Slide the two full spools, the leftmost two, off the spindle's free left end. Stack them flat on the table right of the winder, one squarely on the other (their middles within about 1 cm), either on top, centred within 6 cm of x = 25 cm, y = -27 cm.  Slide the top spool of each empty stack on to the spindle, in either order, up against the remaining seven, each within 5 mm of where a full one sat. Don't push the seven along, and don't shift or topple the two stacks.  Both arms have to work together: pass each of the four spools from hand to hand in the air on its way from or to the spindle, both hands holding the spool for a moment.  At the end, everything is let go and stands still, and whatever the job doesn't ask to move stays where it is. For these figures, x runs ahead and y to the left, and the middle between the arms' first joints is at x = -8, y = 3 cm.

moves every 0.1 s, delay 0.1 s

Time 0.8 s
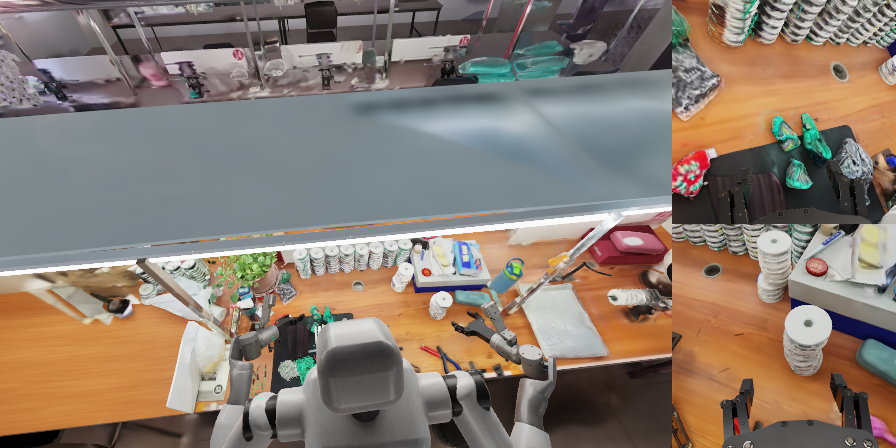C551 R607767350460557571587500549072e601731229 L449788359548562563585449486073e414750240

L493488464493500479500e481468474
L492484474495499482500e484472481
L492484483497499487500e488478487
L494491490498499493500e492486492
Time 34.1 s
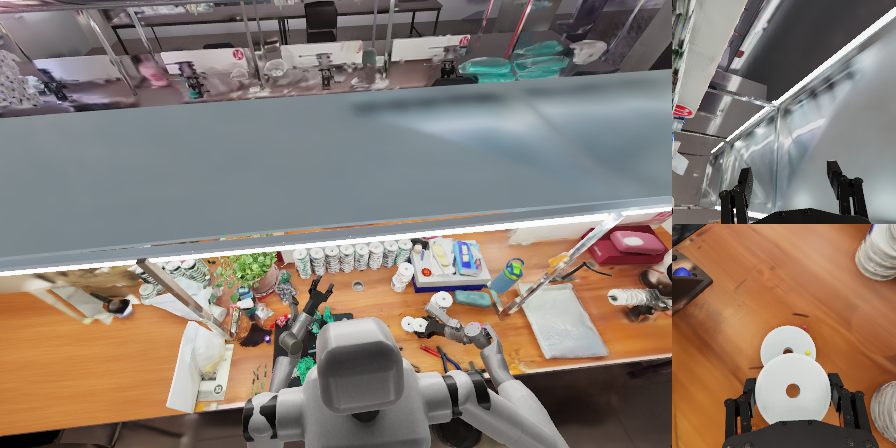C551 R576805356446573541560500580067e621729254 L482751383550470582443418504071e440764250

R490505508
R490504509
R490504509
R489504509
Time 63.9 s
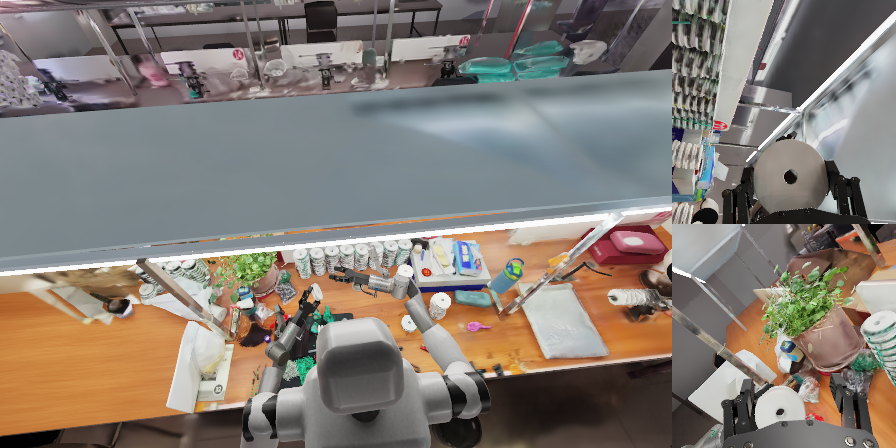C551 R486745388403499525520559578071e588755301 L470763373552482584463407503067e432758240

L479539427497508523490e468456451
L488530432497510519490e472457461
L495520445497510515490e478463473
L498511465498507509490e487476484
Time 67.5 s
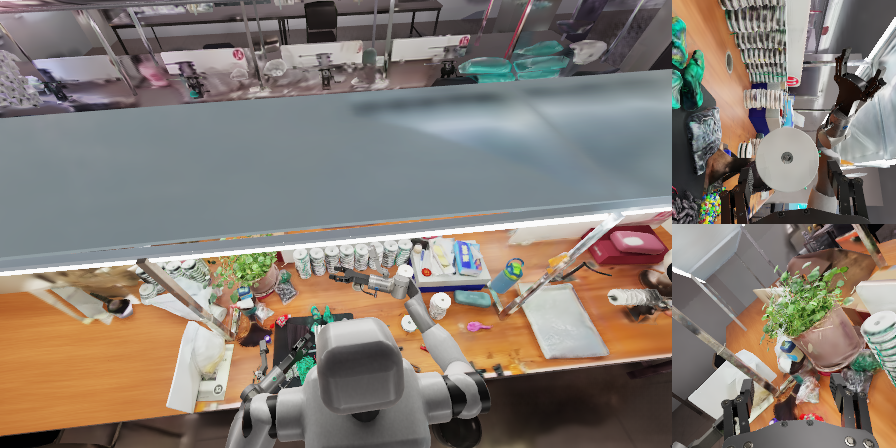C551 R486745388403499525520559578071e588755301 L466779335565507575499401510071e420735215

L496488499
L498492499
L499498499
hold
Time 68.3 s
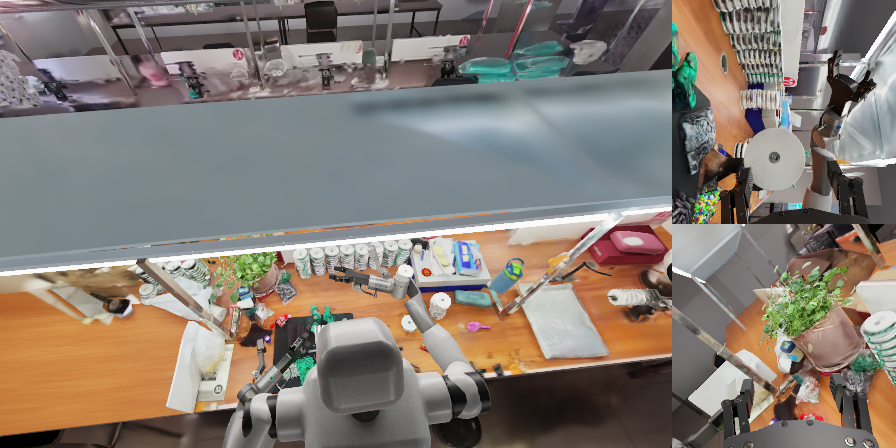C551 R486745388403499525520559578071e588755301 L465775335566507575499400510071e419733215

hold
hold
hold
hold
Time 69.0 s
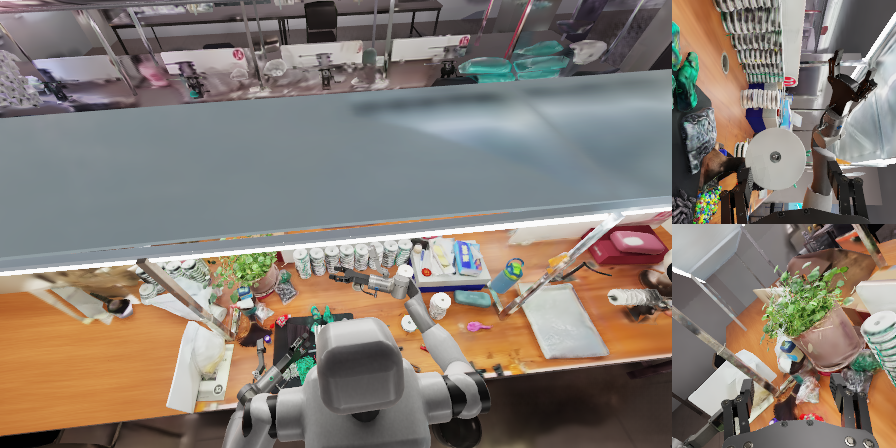C551 R486745388403499525520559578071e588755301 L464775334566507575499400510071e419733215

done
